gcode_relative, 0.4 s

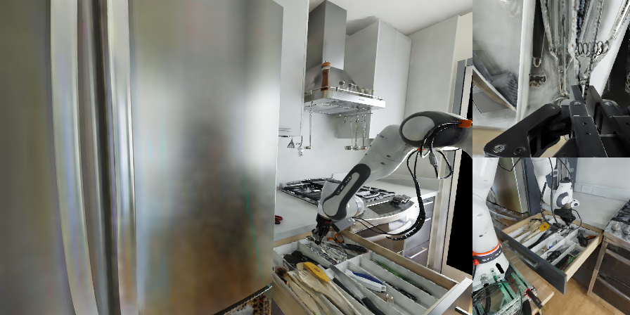R 606 8 -67, 19 4 -98, -20 98 0, 11. Camera -52 720 450, 93 -35 -9, -35 -94 2

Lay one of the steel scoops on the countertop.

G91 G1 X-24.6 Y-11.9 Z56.3 A0.0 B0.0 C0.0 S0.2
